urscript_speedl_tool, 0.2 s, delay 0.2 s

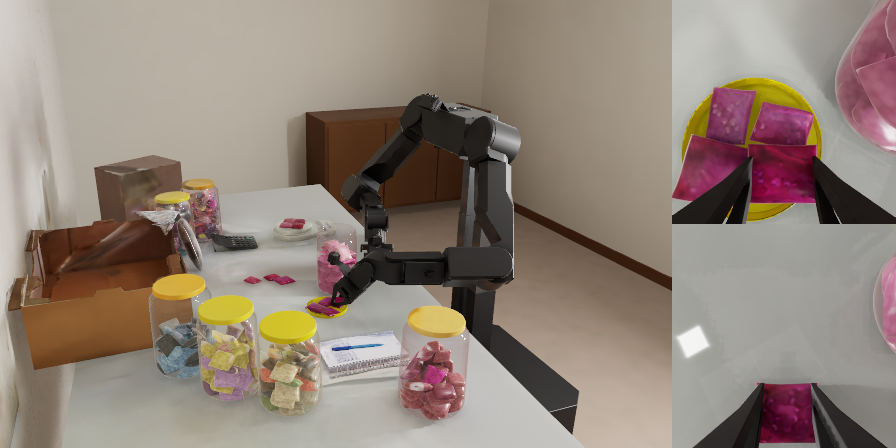R 128 795 1721, 0 83 -55, -100 1 2, 35. L 7 784 1529, -54 78 32, 50 -1 86, 43. Camera 809, 0 34 94, 100 0 0

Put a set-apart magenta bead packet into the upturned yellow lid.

speedl(in_tool([-0.005, -0.009, 0.003, 0.00, 0.00, 0.00]), a=5) # right
rq_move(192) # right
speedl(in_tool([-0.002, 0.001, -0.001, 0.00, 0.00, 0.00]), a=5) # left
rq_move(171) # left
